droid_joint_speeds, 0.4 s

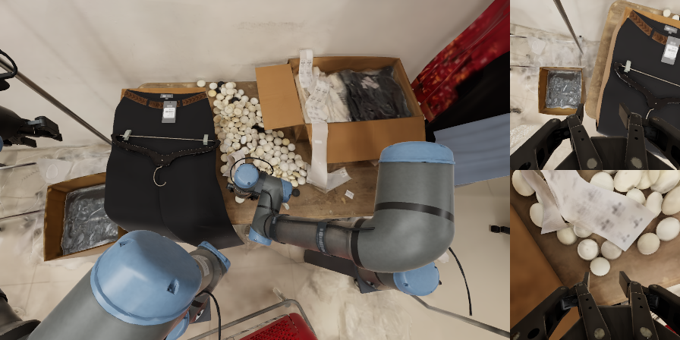R joints -25 -126 -109 -32 91 91, 360 120 75, 1 5 -100, -45 -89 -5, 50. L joints -44 -93 -90 -79 85 34, 497 640 469, 17 3 -99, 18 -98 0, 60. Camera 161 140 1032, 31 -10 -95, -14 -99 6

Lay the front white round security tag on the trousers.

[0.00, -0.16, 0.03, 0.13, 0.00, 0.00, 0.39, 0.00, 0.00, 0.00, 0.00, 0.00, 0.00, 0.32]
